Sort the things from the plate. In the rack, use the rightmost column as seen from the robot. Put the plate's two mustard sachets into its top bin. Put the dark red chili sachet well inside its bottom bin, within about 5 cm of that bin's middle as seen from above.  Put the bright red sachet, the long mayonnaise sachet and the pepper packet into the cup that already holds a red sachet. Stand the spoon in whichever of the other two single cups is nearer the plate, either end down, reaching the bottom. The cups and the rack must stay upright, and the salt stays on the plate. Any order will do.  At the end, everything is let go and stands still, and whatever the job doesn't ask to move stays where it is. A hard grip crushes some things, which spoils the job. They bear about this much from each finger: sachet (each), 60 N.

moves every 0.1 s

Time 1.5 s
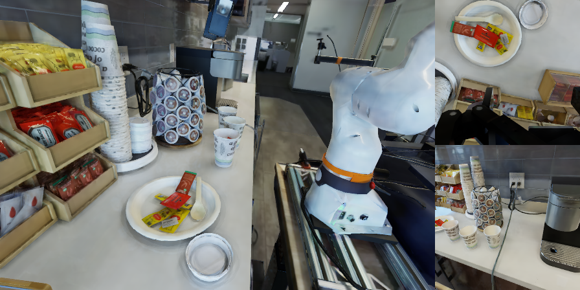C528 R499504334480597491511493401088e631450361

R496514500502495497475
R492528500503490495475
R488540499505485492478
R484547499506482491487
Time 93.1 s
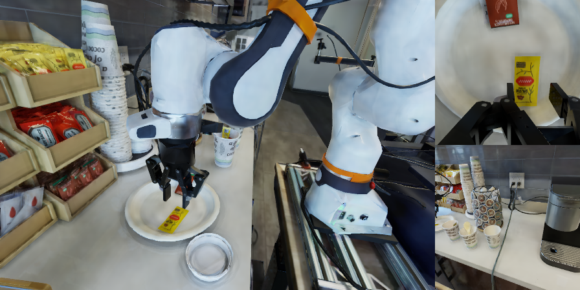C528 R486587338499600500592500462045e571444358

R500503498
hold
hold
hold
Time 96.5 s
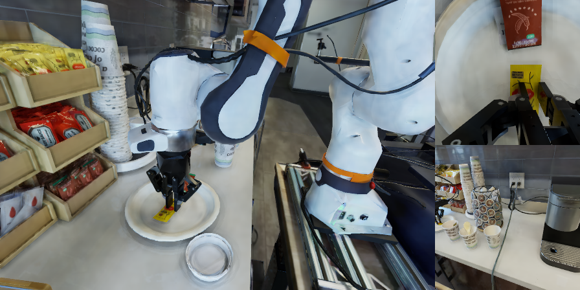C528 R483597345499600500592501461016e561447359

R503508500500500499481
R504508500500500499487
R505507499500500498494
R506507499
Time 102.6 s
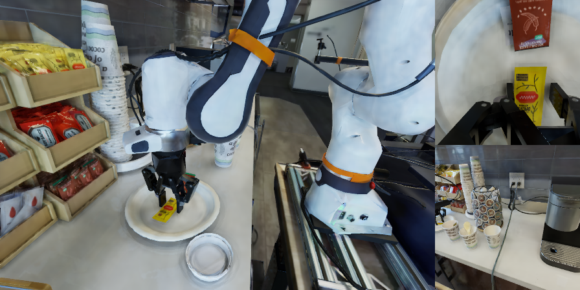C528 R482598346503600498593497463046e558448359

hold
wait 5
R501501500501500499460
R501501500501500499460
R502502500501500499460
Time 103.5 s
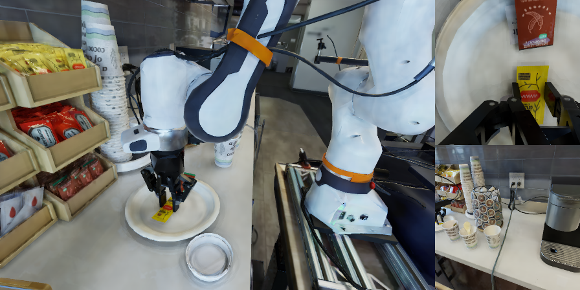C528 R480598346502600498593497462032e558448359

R505503499501500499467
R505503499501499498469
R505503499500500498470
R505503499500500498470
R506503499
R506503499
R506503499
R506503499
R503496499
R501489499
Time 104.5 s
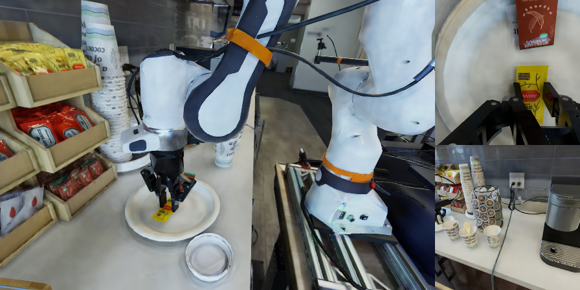C528 R480598346502600498593497462030e558448358

R501471499
R501453499
R501454499
R502459500
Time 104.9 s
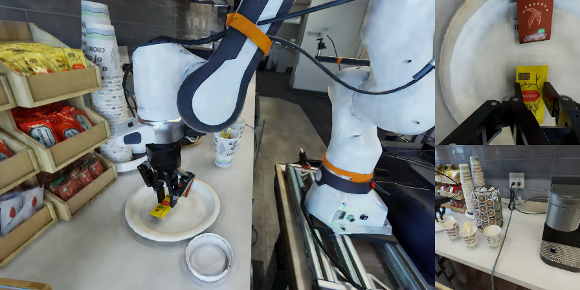C528 R479593345504600498593496463030e561447359

R505470501
R506478502
R507483502
R505485502
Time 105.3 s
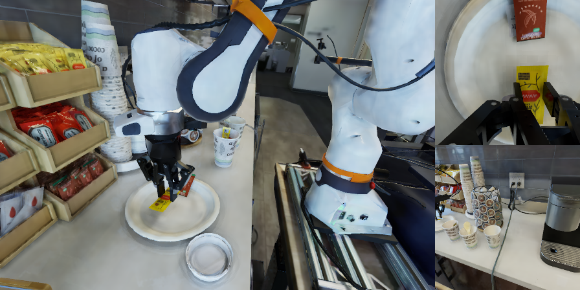C528 R480589345505600498593495462030e564446359

R504488501
R503492501
R502496500
hold
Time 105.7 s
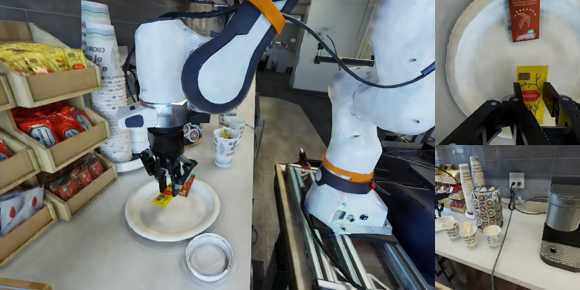C528 R481586345504600498593496462030e568445359

hold
R499503500
R498502500
R498502500
R498502500
R498502500
R498502500
R498502500
R498502500
R492490500498504504490
R486478500496508507490
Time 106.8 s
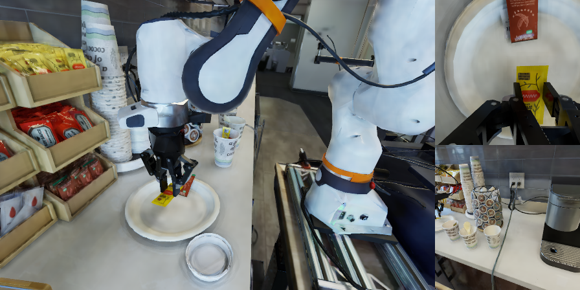C528 R481585345503600497592496461030e569444360

R479462501494513512490
R476448503492516515490
R476440503491518517490
R478438503491520518490
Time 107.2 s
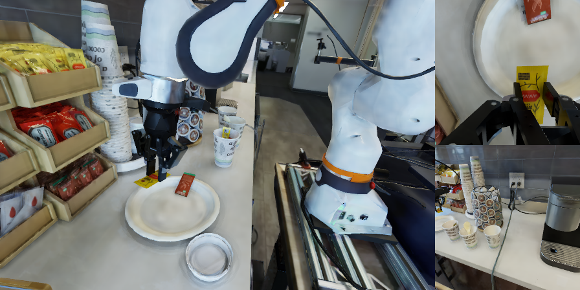C528 R472573346490599489586503448030e576443361

R481439503491521517490
R484442503491521517490
R484443503491521517490
R484444504491521517490
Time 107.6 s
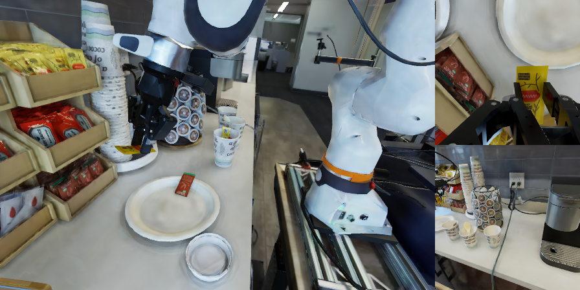C528 R464556347471594484573511432030e586441362

R484444503490522517490
R484444503490522517490
R483445504490521517490
R482445504490521516490
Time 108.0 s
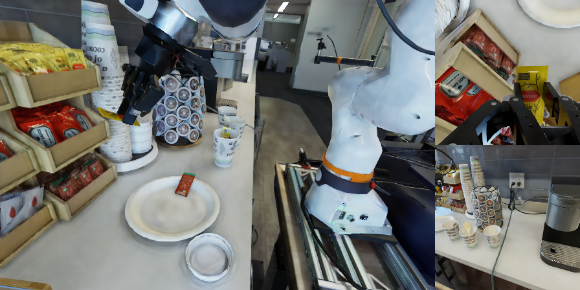C528 R457540348453586483555514418030e594441363

R480446505490521516490
R479447506490521516490
R476448509490521516490
R473449512490521516490
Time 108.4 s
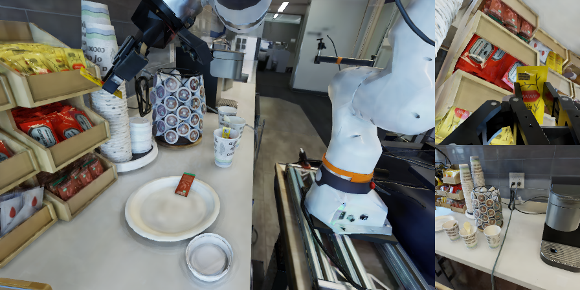C528 R450525350436576485536512408030e599441363

R469451516490521516490
R466453518490521516490
R462455520490521516490
R458458521490521516490
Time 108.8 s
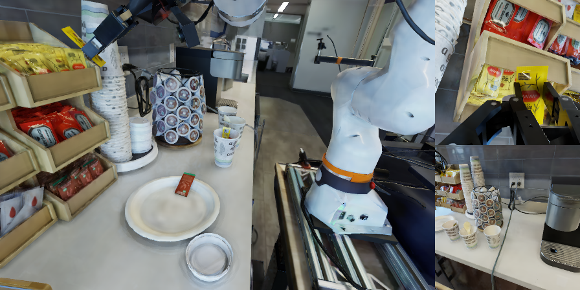C528 R442511355423563493515507401030e598441361

R452468518491517515490
R447477514492514514490
R451486510494510511490
R452495505496506508490
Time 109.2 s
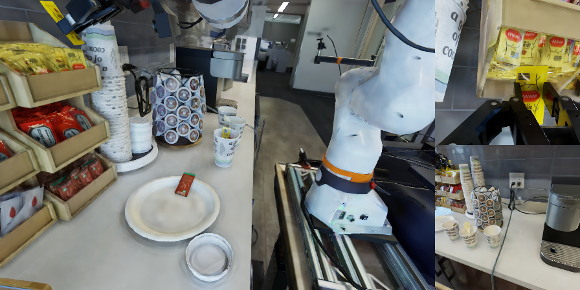C528 R431504360415553500502502400030e589441359

R456499502497504506490
R460500500498502506490
R465500499498502505490
R470502499498501504490
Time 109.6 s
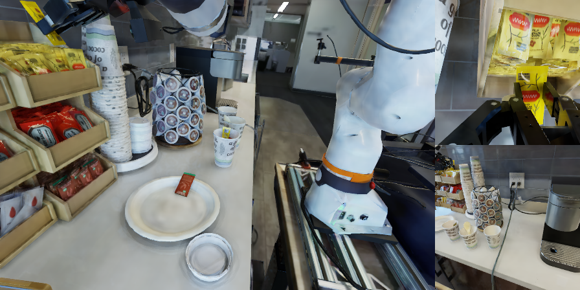C528 R421505361413550501500501400030e579442360

R476502498499501503490
R480502498499500503490
R483502497
R484502497
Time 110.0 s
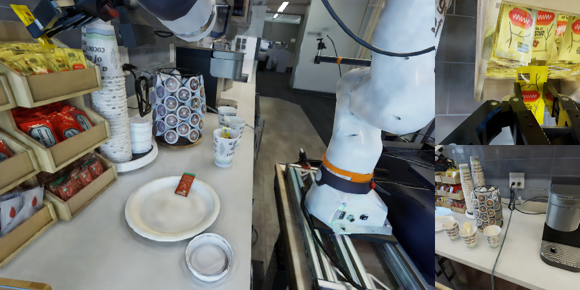C528 R417507360413549501500501400030e574443360

R485502498
R485502500
R488500500
R490498500
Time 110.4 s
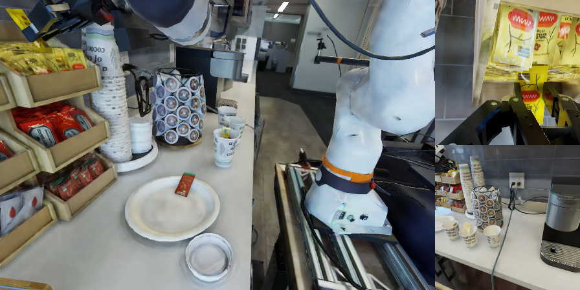C528 R415509360413549501500500400030e571444361

R492497499
R494496499
R494496499
R495497500
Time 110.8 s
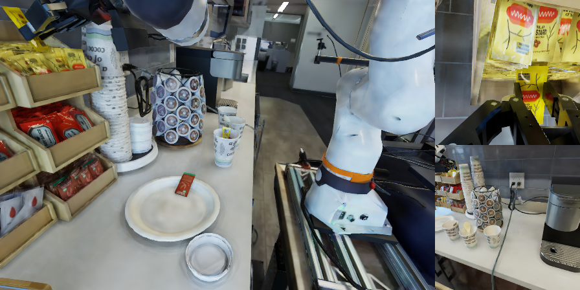C528 R414508360412548500500500400030e570444361

R496499501
R498500501
hold
hold
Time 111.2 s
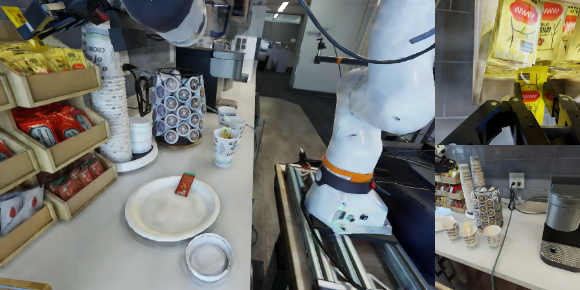C528 R413508361412547501499500400030e569444361

R501499498
R501499498
hold
hold
